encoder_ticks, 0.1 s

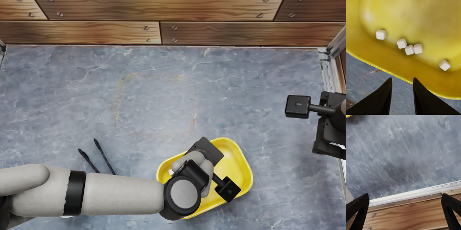R joints -74 66 -78 -97 11 35 -63, 423 -333 207, -1 0 -100, 96 -27 -1, 89. L joints -64 17 -93 -107 -24 49 -55, 372 -63 109, 26 -2 -97, -72 66 -21, 26. Camera 254 -24 777, 33 4 -94, 4 -100 -3
1208,2804,1163,943,2177,2442,1328,89,1315,2245,987,828,1779,2605,1417,26

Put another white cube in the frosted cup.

1208,2804,1163,943,2177,2442,1328,89,1337,2182,987,901,1754,2584,1416,28
